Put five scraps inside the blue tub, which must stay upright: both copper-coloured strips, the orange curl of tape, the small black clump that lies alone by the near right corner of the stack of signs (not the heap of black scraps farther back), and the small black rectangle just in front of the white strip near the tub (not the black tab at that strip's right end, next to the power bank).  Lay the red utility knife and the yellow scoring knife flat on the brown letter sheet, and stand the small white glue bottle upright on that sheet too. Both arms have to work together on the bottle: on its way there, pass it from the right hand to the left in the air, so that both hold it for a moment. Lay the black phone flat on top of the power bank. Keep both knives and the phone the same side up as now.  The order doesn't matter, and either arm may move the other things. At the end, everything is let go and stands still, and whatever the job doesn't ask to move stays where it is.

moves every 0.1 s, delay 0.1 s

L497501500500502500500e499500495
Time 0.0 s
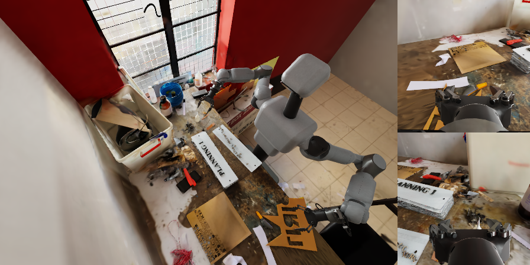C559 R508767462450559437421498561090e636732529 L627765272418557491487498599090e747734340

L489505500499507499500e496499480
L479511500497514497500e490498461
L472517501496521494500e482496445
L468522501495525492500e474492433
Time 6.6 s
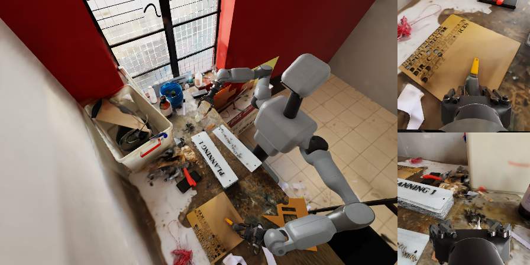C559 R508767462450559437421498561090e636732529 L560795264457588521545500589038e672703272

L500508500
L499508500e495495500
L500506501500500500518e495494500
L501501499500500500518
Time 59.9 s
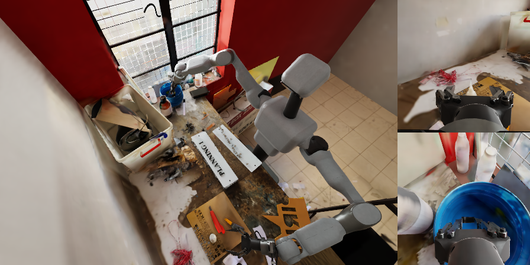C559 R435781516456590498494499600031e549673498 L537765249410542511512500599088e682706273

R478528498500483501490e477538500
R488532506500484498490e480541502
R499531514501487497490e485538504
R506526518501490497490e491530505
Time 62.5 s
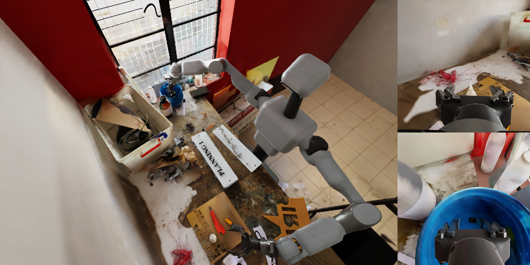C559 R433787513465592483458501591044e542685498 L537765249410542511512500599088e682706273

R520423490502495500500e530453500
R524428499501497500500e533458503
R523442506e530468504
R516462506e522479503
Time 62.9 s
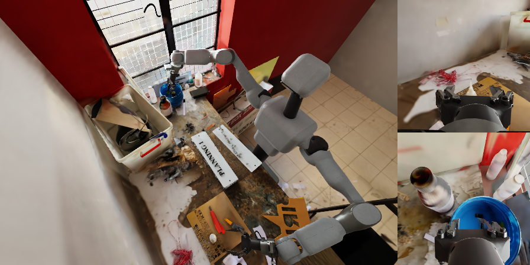C559 R442760510469593483452499588044e551669497 L537765249410542511512500599088e682706273

R507483503e511490502
R503496501
hold
hold
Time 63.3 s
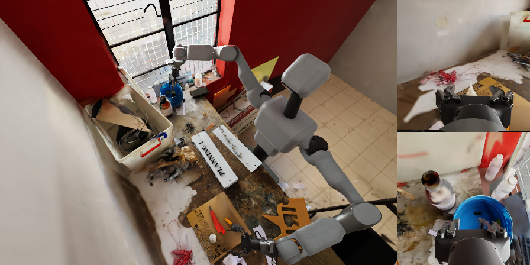C559 R444753511468593483452499588044e556665498 L537765249410542511512500599088e682706273

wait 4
R500501498e500498499
R502504492501499500500e502497498
R506509484501497499500e504494498
R509513473500496499500e506492498
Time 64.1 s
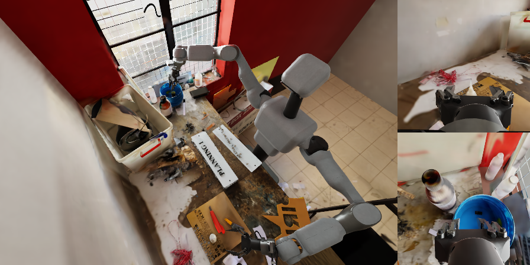C559 R445755510468593484452499588044e556664498 L537765249410542511512500599088e682706273

R512516466500495500500e509490498
R518519458499494499500e511488498
R525521454499494498500e513487498
R531522451500493499500e515486498
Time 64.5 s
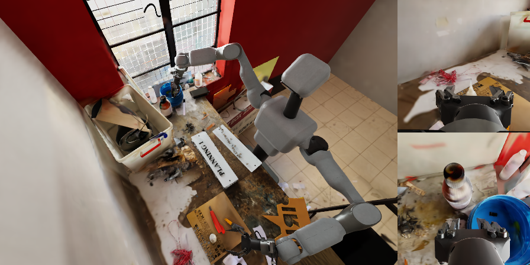C559 R451762496471594482446500584044e560660497 L537765249410542511512500599088e682706273

R537523448500493499500e517485498
R544524447500493498500e518485498
R551524447500493498500e519486498
R556522450501494498500e521486498
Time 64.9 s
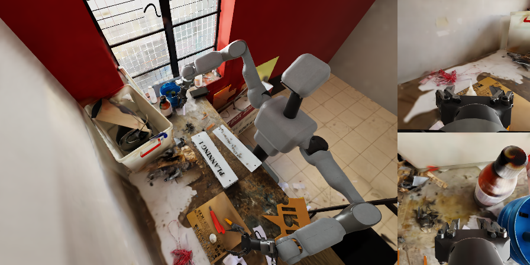C559 R466772476474594480439500579044e566655496 L537765249410542511512500599088e682706273

R561521453501494497500e521486498
R564520457501494498500e521487498
R565519463501495498500e521488498
R566517469502496497500e520490499
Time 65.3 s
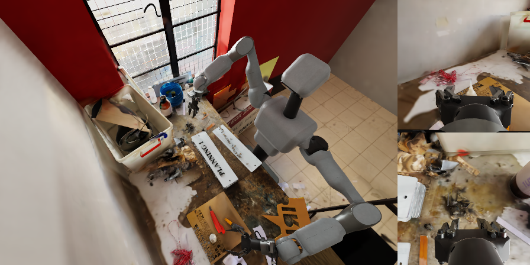C559 R494782457479596480433501574044e575649496 L537765249410542511512500599088e682706273

R562514475502496498500e519491499
R557512478502496498500e518492499
R551510484502497498500e515494499
R541507488502498499500e513495499
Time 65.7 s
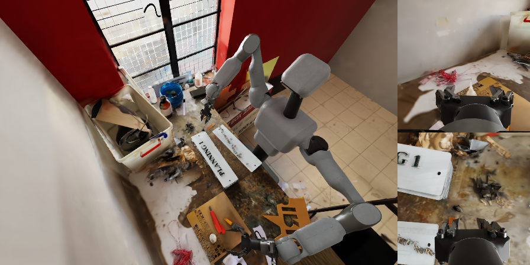C559 R514788449482597483431500572044e581646495 L537765249410542511512500599088e682706273

R530505492e510496500
R518502495500499500500e506498500
R507501498e502499500
hold
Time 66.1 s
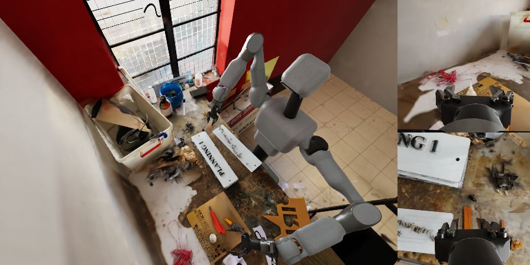C559 R525789447484597484429500571044e585645495 L537765249410542511512500599088e682706273

hold
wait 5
R499506499500500500494
R498511499500501500494
R499515497500501499495e479499486
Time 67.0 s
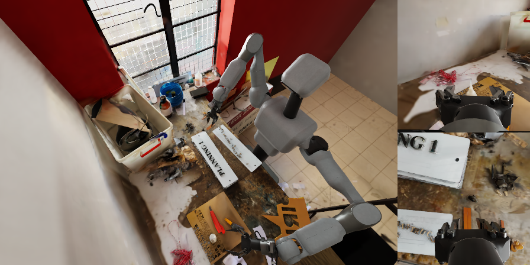C559 R525791447483597484430499571040e583645494 L537765249410542511512500599088e682706273

R499515497e478498484
R500516500501501499500
R499512500
R500510497
